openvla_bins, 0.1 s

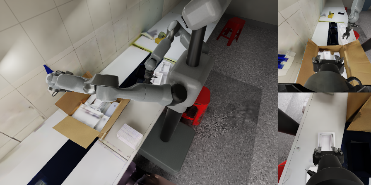R 73 -10 1424, -6 75 65, -95 -24 19, 59. L -373 -30 1058, 26 8 96, 90 35 -27, 82. Camera 1163, 0 -61 -79

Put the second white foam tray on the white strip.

128 128 128 127 128 129 205 128 128 128 128 128 128 238
